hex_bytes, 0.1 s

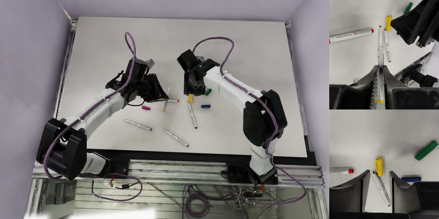R 118 834 336, 1 97 26, 100 0 -3, 31. L -5 767 291, 63 72 29, 74 -67 5, 9. Camera 880, -1 96 30, 100 1 0

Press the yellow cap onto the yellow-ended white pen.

7F48058368008008009F68018167F67EB80380EFFF
